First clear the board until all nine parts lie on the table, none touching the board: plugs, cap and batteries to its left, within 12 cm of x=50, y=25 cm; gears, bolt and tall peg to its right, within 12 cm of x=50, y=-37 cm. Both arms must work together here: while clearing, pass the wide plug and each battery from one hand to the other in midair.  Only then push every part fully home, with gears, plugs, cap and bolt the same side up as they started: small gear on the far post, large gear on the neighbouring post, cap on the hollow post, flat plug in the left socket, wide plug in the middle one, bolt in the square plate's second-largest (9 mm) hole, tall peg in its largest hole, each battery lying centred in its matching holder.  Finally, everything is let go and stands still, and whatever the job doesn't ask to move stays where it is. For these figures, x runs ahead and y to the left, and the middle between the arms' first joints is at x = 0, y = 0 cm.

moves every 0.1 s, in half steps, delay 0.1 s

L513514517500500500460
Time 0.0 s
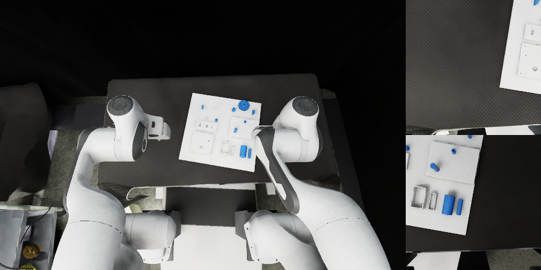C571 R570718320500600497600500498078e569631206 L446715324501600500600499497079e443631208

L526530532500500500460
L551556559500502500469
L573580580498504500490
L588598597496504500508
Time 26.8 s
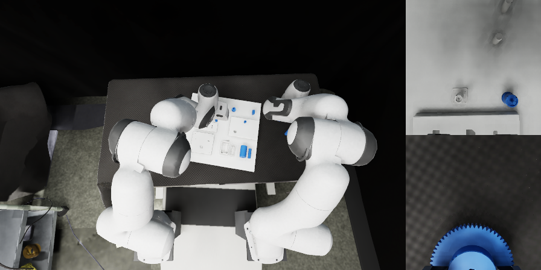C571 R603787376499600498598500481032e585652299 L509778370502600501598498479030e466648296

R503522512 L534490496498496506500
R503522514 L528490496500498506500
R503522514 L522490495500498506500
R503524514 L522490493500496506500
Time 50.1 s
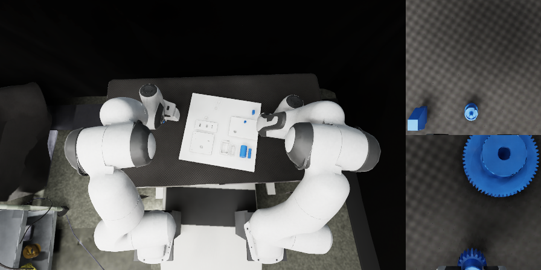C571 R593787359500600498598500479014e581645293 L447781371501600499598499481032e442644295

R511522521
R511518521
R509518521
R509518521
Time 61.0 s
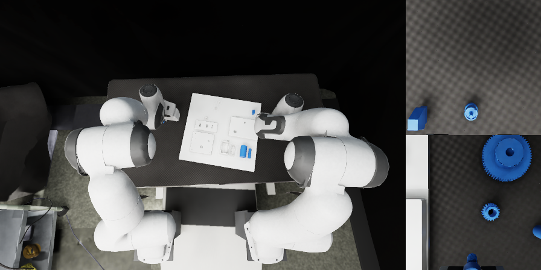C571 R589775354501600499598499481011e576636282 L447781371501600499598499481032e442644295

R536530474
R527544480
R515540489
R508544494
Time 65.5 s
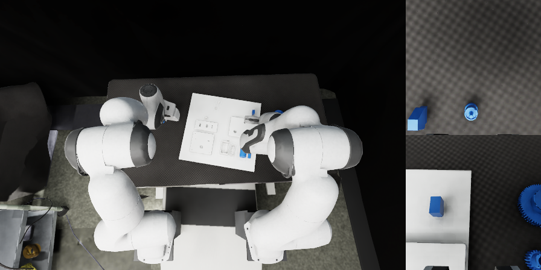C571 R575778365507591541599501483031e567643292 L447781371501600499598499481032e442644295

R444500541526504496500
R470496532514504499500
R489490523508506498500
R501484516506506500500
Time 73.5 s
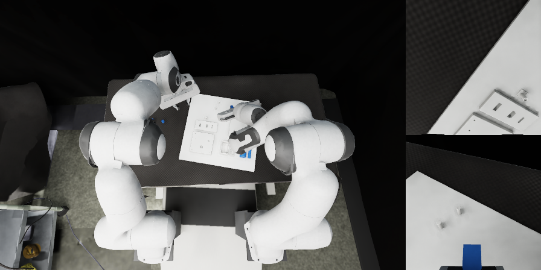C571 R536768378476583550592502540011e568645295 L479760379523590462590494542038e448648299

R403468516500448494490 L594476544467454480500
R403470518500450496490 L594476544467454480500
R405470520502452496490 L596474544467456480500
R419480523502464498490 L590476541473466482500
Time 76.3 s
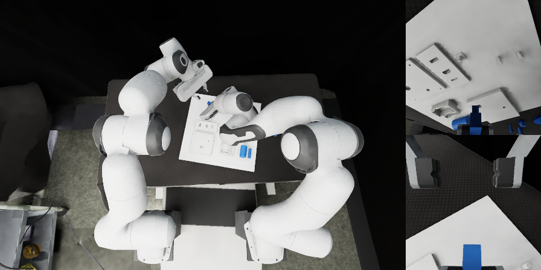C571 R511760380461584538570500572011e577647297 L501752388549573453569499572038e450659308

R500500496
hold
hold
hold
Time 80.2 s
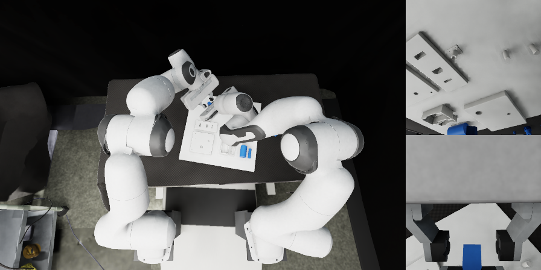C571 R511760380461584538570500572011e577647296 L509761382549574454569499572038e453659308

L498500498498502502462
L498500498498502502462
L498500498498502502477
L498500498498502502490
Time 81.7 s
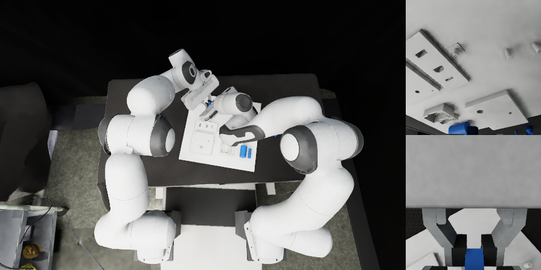C571 R510760380461584538570500572033e577647296 L509761381549573453569500572011e453659309

R504500500 L496500502
R504500500 L498500502
R504500500 L498498502
R504500500
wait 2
R511482491
R519462483
R530448470498498498500 L494490506
R541444454496494494500 L487482511
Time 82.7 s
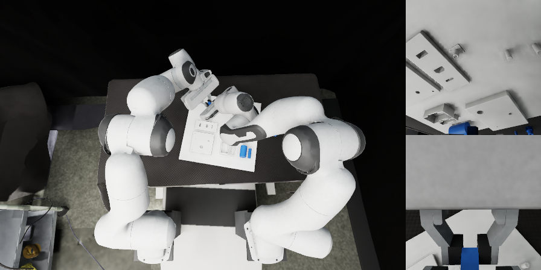C571 R511758380460583539570501571032e579646295 L509761382549573453569501572012e453659309

R552466437493488486500 L473470520502502500490
R559490423491482479500 L460460526
R563516412490474473500 L447468519498506498490
R564530406488470471500 L441482513498508498490
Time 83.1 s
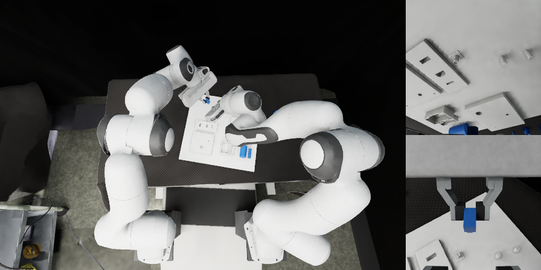C571 R516752376460584536569501572032e586643289 L506759384548575454569500572012e452659309

R559534409488470471500 L442496507498510498490
R559534411488470471500 L434514502498514496490
R559534413490470471500 L426526500498518496490
R559534413490470469500 L416536501498520494490
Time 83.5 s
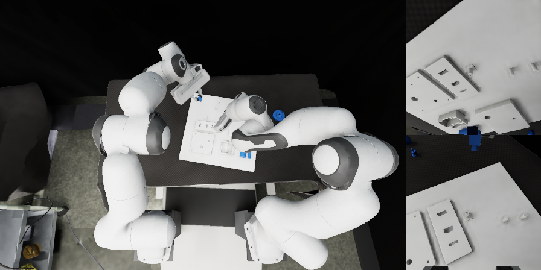C571 R526758363467591525558499581032e592641283 L496757386546575452571502570012e449659309

R546524433491476475500 L438532502498516494490
R546524433491476475540 L436534504498516492490
R550524433492474473540 L434534504500518492490
R556530425490472471532 L424538504500522492490
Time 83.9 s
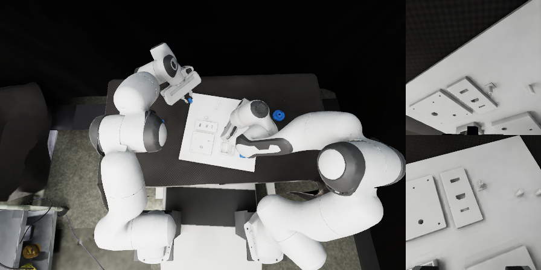C571 R531762356472594518551498586045e594639280 L485761387543575450574502567012e446661310

R548524437491476475511 L438530504500518492490
R550524435491476475500 L436532504498518492490
R552526431492474473500 L432534506498518494490
R559530423490472471500 L422538505498520494490
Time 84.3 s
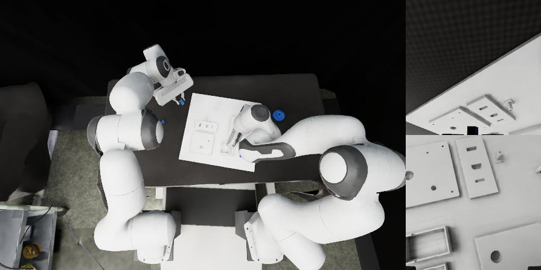C571 R537766348479597511542498591076e594638277 L474765387540575447579502561012e443664312

R550524435491476475500 L438532506498518492490
R552524435491476475500 L434534506498518492490
R556526435491476475500 L430534506498520492490
R560530429492474473500 L421538507498520492490
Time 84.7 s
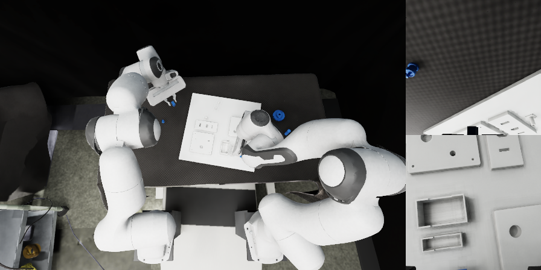C571 R543770339488599505531499595076e593636275 L462770387535575444583503555012e440669315

R551524443493480478500 L442530507498516492490
R549522447495484482500 L442536507498516492490
R545520451497488486500 L438542506498518492490
R536514462497490488500 L442554507498520492490
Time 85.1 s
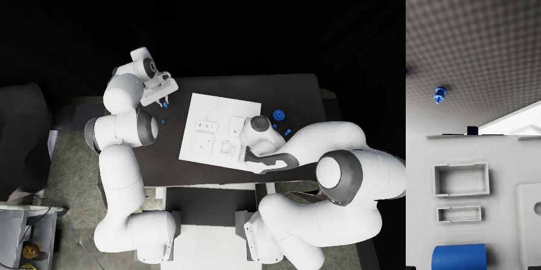C571 R549774332495600501524500597076e591634273 L451775388531575442587503550012e437673317

R526508471498492492500 L448560505498518492490
R515502483500492494500 L466552504498514492490
R511500487500492494500 L482550505498512492490
R511500489500492494500 L492544504500510492490
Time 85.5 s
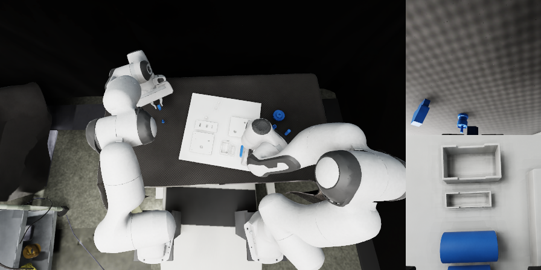C571 R552775329497600500523501597076e590634273 L443782388528575440589503545012e435679319

R511500489500494494500 L496540504500510492490
R509500490500494494500 L496534504500508492490
R506500492 L498532504500508492490
R504500496e504500498 L498530506500506494490
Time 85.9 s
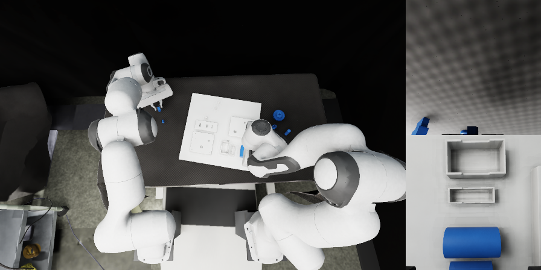C571 R553775328499600500521501598076e589633272 L443787388527574439590502543012e435683320

Re510502501 L498528504500506494490
L500526504500506494490
L500526504502506494490
L500526504502506494490
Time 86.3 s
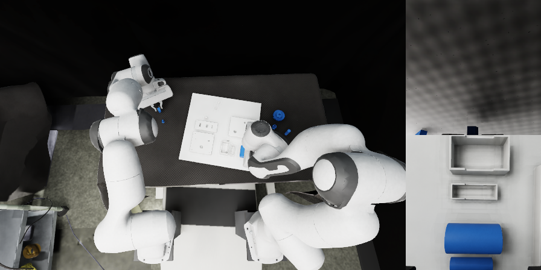C571 R553775327501600500518500598076e589633271 L442790388527574438590503543012e435686321

L502520504502506494490
R496502500 L502516504502504494490
R494502500 L502514504502504494490
R494502500 L502512504502504494490
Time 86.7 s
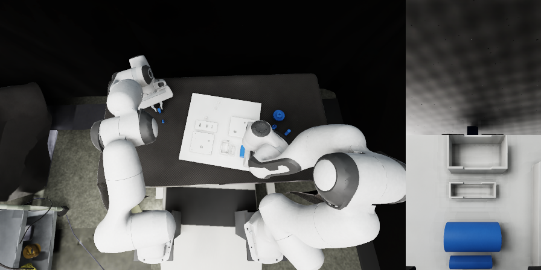C571 R554775327501600501519499598076e589633271 L442791388527574438591503542012e434687321

R496502502 L502510504502504494490
L502510504502504494490
R500500504 L502510502502504494490
R500500504 L502508502
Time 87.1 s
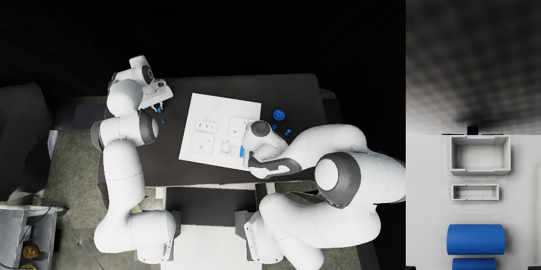C571 R553776327500600500520500598076e590633271 L442791388527574438591502541012e434687321

R500500504 L502508502
L502508502
L502508500
L502508500
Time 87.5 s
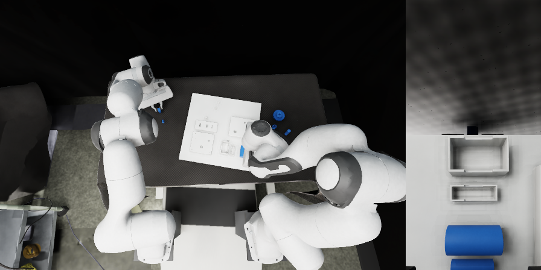C571 R553776327500600500520500598076e590634272 L442791389527574438592500540012e434688321

L502502500
L502496500
L502496500500498500516
L502496500500498500516
L502496500500498500516
L502496500
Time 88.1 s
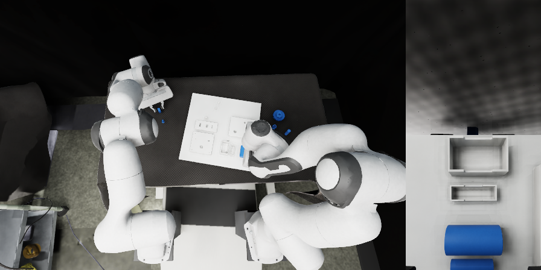C571 R553775327500600500520500598076e590634272 L442792389527574438592500540027e434688321

L502494500
L502494500
L502494500
L502494500
L502494500
R498522502 L502482498
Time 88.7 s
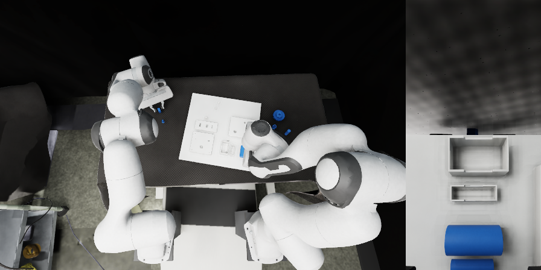C571 R553776327500600500520500598076e590634272 L442792389527574438592500540028e434688321

R494540502 L502472498
R490544503 L500468498
R484546503 L500460494
R484542507500502506500 L501458490
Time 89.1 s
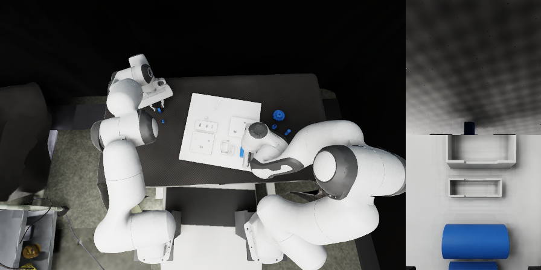C571 R553780327503600500519500598076e591636277 L442790390527575439591499540028e434687321

R486536507500502506500 L501458486
R487530509500502506500 L501460482
R487526509502502506500 L501464480494500500500
R489516509 L501474480494500500500
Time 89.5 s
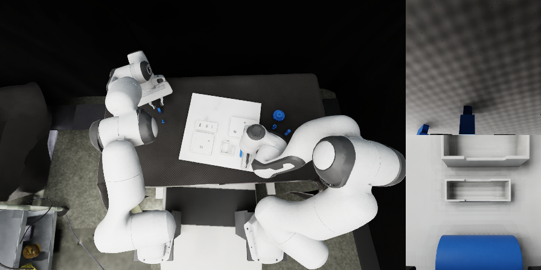C571 R553785327502600499520500598076e593640282 L442785391527575440592499540028e435685320

R490514507 L501474480494498500500
R488512507 L501474480494498500500
R488514507 L501472478494498500500
R488512507 L501472480494498500500
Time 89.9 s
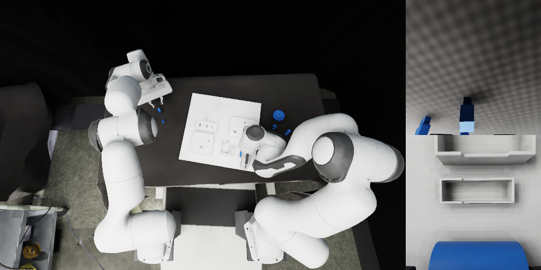C571 R552788327502600499520500598076e594643285 L442783391527575440592498540028e435683320

R490508507 L501476480494500500500
R492504508 L501482480494500500500
R492500508 L501486480494498500500
R492498508 L501490478494498500500
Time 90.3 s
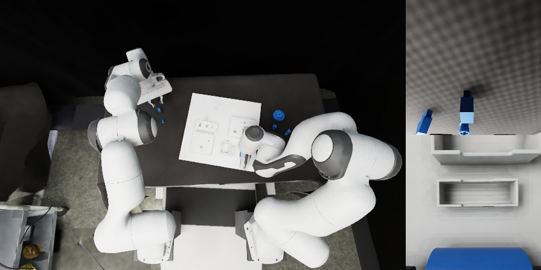C571 R552790327502600499520500598076e595644287 L442781391527575440592498540028e435682320

R492496506 L501490480494498500500
R494498504 L499490482
R496498502 L499490488
L498492494
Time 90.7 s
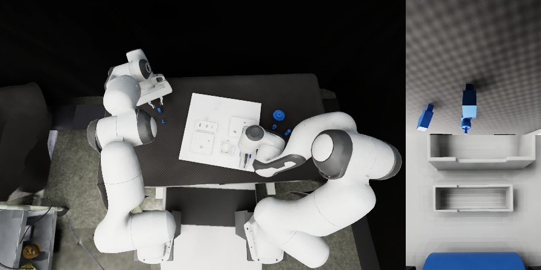C571 R551789328500600500520500598076e595644287 L442781389528574439592499540028e435681319

L500496498
hold
L502504502
L502504502
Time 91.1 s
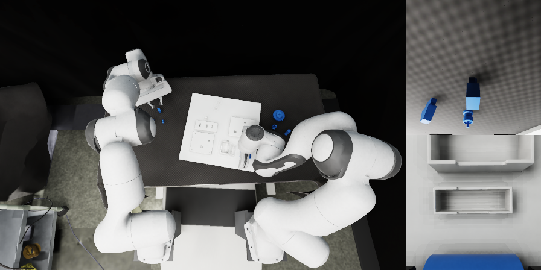C571 R551789328500600500520500598076e595644287 L442779388528574438591499541028e434679319

L502504502
L502504504
L502504504
L502504504
L502504504
L502504504
L502504504
L502504504
L502504504
L502504504
L502504504
L500502504
L500502504
L500500504
hold
R500500498500500500460
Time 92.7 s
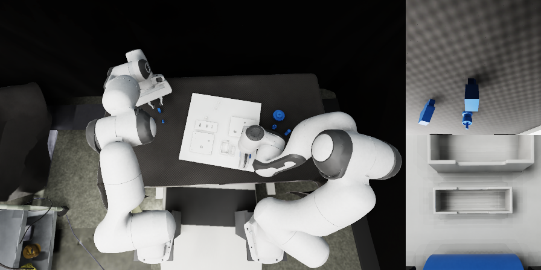C571 R551789328500600500520500598076e595644287 L442780388528574438591499541028e434680319

R500500498500500500460
R502500498500500500460
R500500498500500500460
R500500498500500500460 L517492489502502498531
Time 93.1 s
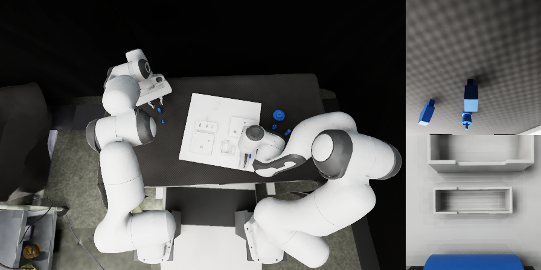C571 R551789328500600500520500598059e595644287 L442780389528574439591499541028e434680319

R502500498500500500460 L535484478504502494531
R500484500 L558472465513502485520
R500468500500500502490 L573460450521504475500
R492448504501498512490 L576448436530506468500
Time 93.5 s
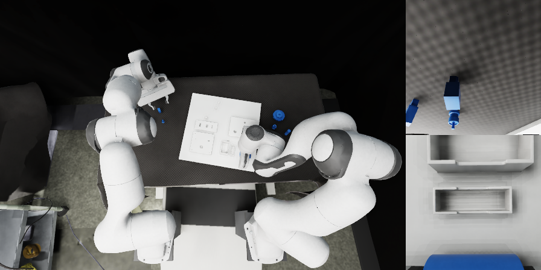C571 R551789328500600500521500598059e596644287 L448780389532574441591494541059e435677318

R488430507505496520490 L570440426532508462500
R479428513506496528490 L563438420534508460500
R473432516508494535490 L559440415534508460500
R459442522510494541490 L559444415536508460500
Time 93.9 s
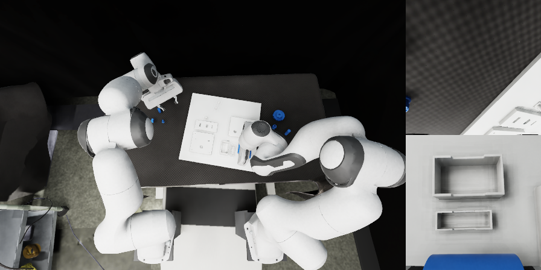C571 R547781331487599502522501598059e599642281 L461774385545575452588472537058e435665312

R446450527509494547490 L561448413536508462500
R432456530509494553490 L561450415538508462500
R424458536509494559490 L561452415538508464500
R420458539508494561490 L561454417538506464500
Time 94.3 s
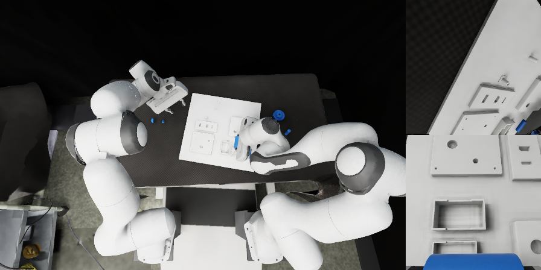C571 R541773336468595507520499598059e608645277 L473767378560571463580448529058e434654304

R419456547508494563490 L559454417538506464500
R419454551508494565490 L559456419538506466500
R419452553510494565490 L557456421540506466500
R419450553510494565490 L557458421540506468500
